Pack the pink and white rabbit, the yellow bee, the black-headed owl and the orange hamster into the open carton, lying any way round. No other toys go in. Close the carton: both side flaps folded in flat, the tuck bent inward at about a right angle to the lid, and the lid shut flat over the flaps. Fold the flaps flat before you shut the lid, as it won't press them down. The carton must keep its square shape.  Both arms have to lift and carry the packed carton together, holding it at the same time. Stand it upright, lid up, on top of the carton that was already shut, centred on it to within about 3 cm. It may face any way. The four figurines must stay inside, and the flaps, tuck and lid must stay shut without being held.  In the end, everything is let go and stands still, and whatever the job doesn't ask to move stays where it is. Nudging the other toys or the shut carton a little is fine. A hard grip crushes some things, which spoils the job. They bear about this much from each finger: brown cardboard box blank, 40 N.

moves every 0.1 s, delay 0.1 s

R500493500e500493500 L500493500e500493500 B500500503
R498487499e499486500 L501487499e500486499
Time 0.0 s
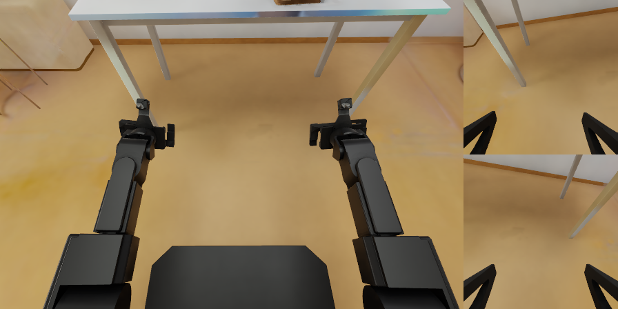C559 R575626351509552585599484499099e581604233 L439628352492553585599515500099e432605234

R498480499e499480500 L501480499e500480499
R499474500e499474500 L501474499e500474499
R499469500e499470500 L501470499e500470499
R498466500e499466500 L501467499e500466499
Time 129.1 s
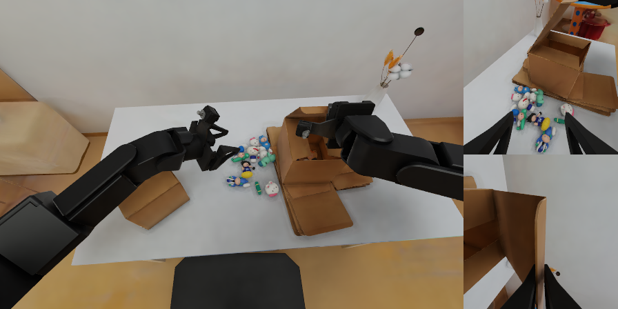C560 R559592338502541591497409541008e630549268 L501609323580544541547497412059e403587255

R499485525487500500500
R501490526487501499500
R500492528488502500500
R501495525489503500500
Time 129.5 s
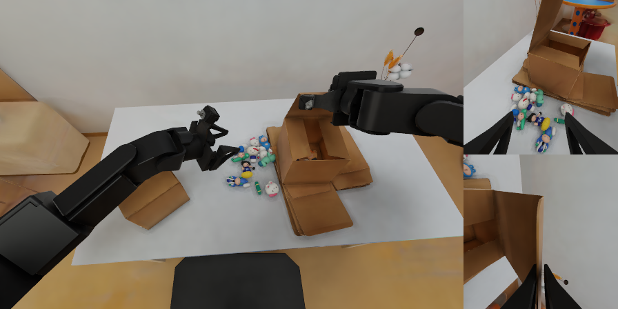C560 R559588345500560580496420560008e629541274 L501609323580544541547497412059e403587255

R502497524491502499500
R502499522491502500500
R503499522490503500500
R502499516495502500500
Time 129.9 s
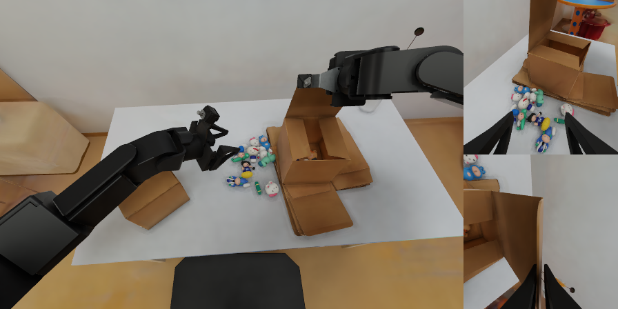C560 R559587351501572569497431572008e626537280 L501609323580544541547497412059e403587255

R502498511
R501503503
R501503502
R501503502
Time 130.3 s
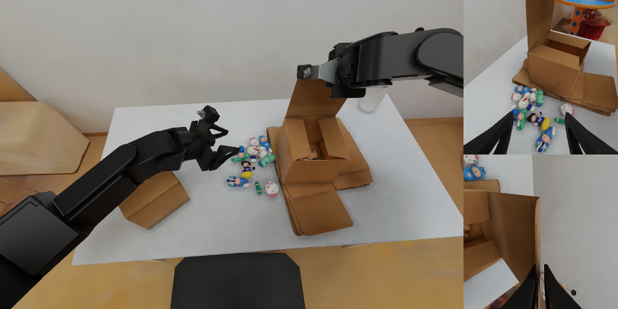C560 R559586353501574567498433574008e624536282 L501609323580544541547497412059e403587255

R501503502
R500503502
R499503501
R499502500
R500502499
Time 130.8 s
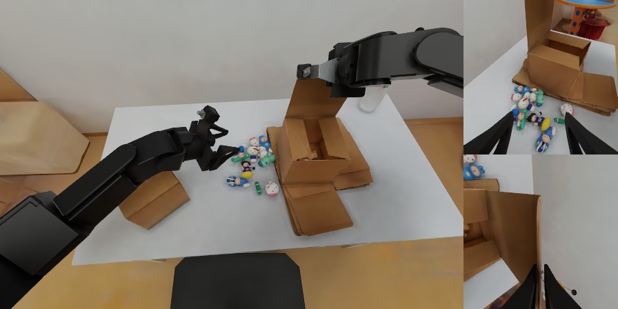C560 R559586354502574567498433574008e624536282 L501609323580544541547497412059e403587255

hold
R501502496507500500500
R502502493515500500500
R497513482514497501506
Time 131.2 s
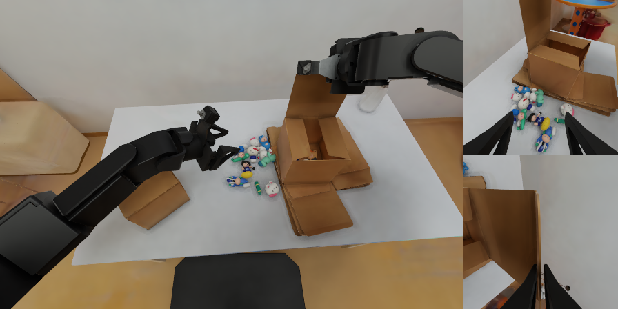C560 R560584357503566575499425566008e624537281 L501609323580544541547497412059e403587255

R499517481514497501506
R499514486514498500512
R498516486513498500509
R498514488514498500505
